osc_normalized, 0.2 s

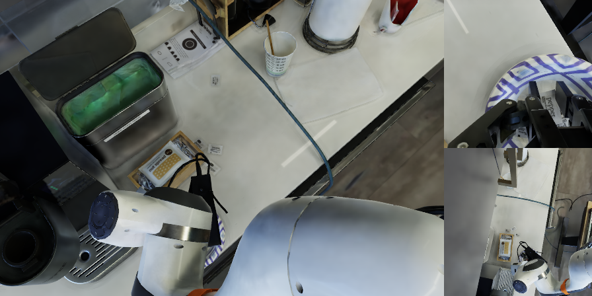R 448 191 44, -17 -34 -92, -89 46 0, 26. Camera 335 209 837, 30 -20 -93, -59 -80 -2

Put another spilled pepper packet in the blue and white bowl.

[0.023, -0.020, 0.068, 0.016, -0.005, -0.025, 0.11]
